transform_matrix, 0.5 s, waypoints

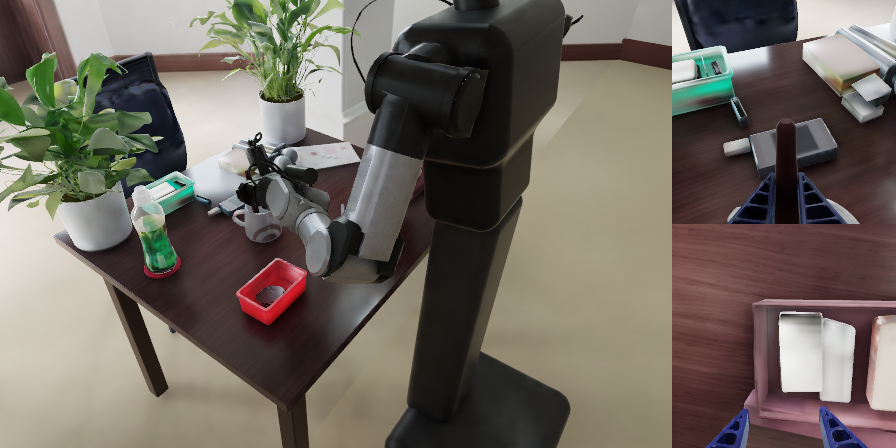R 268 -290 102, 12 19 -98, 16 -97 -17, 42. L 483 128 148, 87 -35 -35, -37 -93 -1, 15. Camera -315 841 843, 47 -63 -62, -81 -59 0
right matrix: 0.980 0.161 0.119 0.268 0.138 -0.973 0.187 -0.290 0.146 -0.167 -0.975 0.102; gripper: 0.042
left matrix: 0.321 -0.371 0.871 0.483 -0.134 -0.929 -0.345 0.128 0.937 -0.006 -0.348 0.148; gripper: 0.015

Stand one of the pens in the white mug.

right matrix: 0.980 0.161 0.120 0.268 0.137 -0.973 0.186 -0.290 0.147 -0.166 -0.975 0.102; gripper: 0.041
left matrix: 0.337 -0.378 0.862 0.473 -0.148 -0.926 -0.348 0.125 0.930 -0.011 -0.368 0.109; gripper: 0.000
